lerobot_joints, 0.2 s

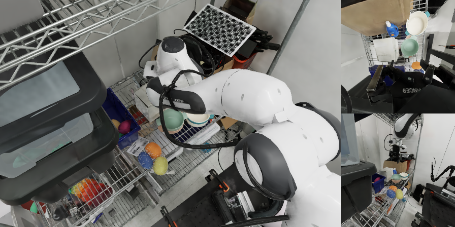R joints -21 27 15 -102 -10 138 -93, 695 -91 257, 17 -3 -98, -98 -3 -17, 88. Camera 181 236 1098, 44 -30 -85, -56 -83 1
{"j1.pos": -20.7, "j2.pos": 27.4, "j3.pos": 14.8, "j4.pos": -101.6, "j5.pos": -10.0, "j6.pos": 138.1, "j7.pos": -93.1, "grip.pos": 100}

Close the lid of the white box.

{"j1.pos": -21.6, "j2.pos": 28.1, "j3.pos": 15.8, "j4.pos": -101.0, "j5.pos": -7.7, "j6.pos": 137.8, "j7.pos": -94.6, "grip.pos": 100}
